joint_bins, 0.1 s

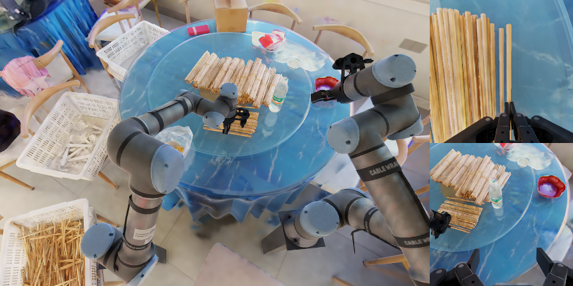R joints -72 -53 -113 -77 83 17, 370 -450 417, 47 2 -88, -2 -100 -3, 88. L joints -125 -128 -81 -61 90 72, 502 -122 50, 0 0 -100, -95 30 0, 5. Camera -139 -17 1063, 50 -3 -87, -9 -100 -2

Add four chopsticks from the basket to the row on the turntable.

128 128 128 128 128 128 255 128 128 128 128 128 128 53
